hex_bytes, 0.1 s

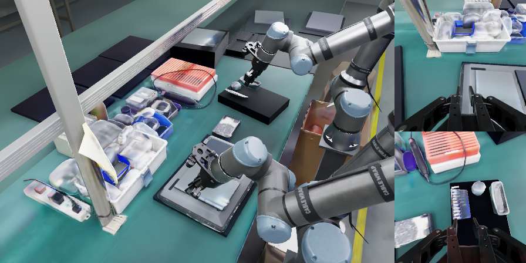R 241 779 1254, -26 93 25, 69 0 72, 36. L -28 780 622, -52 81 27, 46 0 89, 22. Camera 936, 0 66 76, 100 1 0

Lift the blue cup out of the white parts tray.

80180280680080080095A8038057FD800800800BE6
